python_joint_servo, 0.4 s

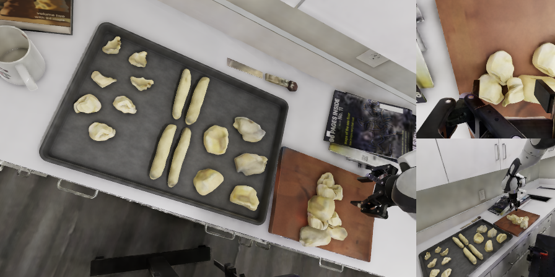R joints -46 26 -1 -114 -1 141 -107, 415 -450 115, 0 -2 -100, -86 51 -1, 69. Camera 449 200 724, 19 -32 -93, -7 -95 32
arm.servo_j([-0.806, 0.456, -0.016, -1.998, -0.021, 2.466, -1.865])
arm.gripper.move(0.069)

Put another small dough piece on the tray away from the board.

arm.servo_j([-0.835, 0.470, -0.007, -1.968, 0.004, 2.437, -1.910])
arm.gripper.move(0.068)
